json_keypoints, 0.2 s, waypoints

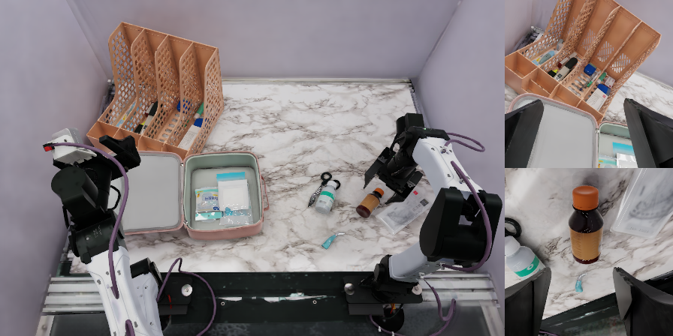R 255 -319 100, 8 -3 -100, -67 -74 -3, 66. L 267 361 310, 99 12 -6, 13 -91 40, 89. Camera -172 50 968, 50 -1 -87, -1 -100 1
{"right": {"points": [246.0, -315.4, 219.6, 284.0, -286.9, 101.2, 226.2, -350.9, 98.7]}, "left": {"points": [148.3, 347.2, 317.3, 274.4, 312.2, 332.2, 260.0, 410.7, 288.7]}}

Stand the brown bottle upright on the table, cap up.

{"right": {"points": [243.6, -315.3, 219.3, 280.7, -289.7, 100.2, 222.9, -352.4, 99.3]}, "left": {"points": [148.3, 347.4, 317.2, 274.4, 312.1, 331.8, 260.2, 410.5, 288.1]}}
